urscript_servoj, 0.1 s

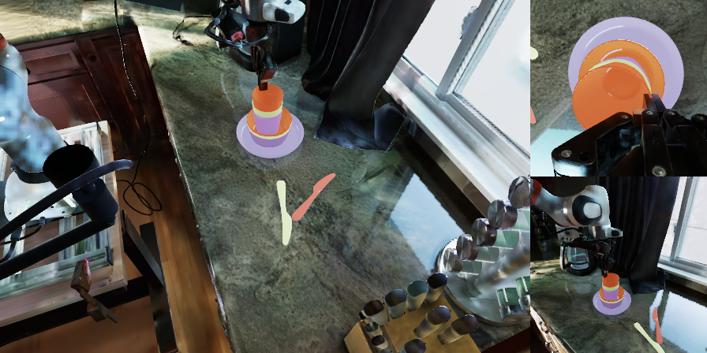R joints 3 3 -3 -121 -8 122 4, 545 -24 149, -4 -12 -99, 0 99 -12, 3. Camera 321 -673 670, 20 57 -79, 94 -34 0
servoj([0.0588, 0.0487, -0.0591, -2.1064, -0.1375, 2.1369, 0.0690])
rq_move(247)

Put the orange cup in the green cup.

servoj([0.0594, 0.0616, -0.0595, -2.1013, -0.1627, 2.1551, 0.0791])
rq_move(154)
